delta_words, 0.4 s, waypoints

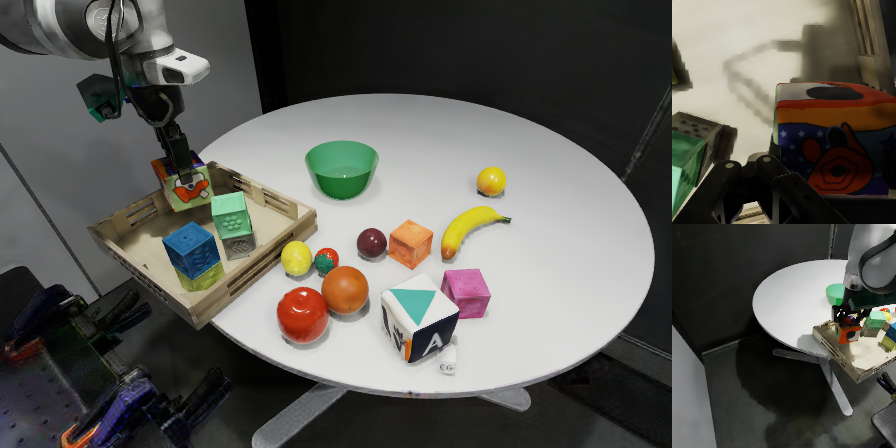R -298 373 598, -2 100 -2, -56 1 83, 68. Camera 487, -2 65 76, 100 3 0

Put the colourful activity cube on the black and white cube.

R right 52 up 96 near 40 cw 1 tipright 1 close 41
